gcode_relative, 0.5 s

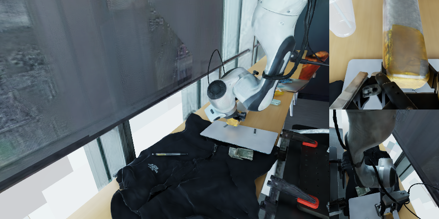R 585 -259 60, 3 -74 -67, -100 -3 -1, 57. Camera 328 571 511, 58 -70 -41, -79 -61 -9

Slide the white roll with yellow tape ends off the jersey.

G91 G1 X13.1 Y-60.1 Z-10.7 A0.2 B0.1 C-1.0 S17.0
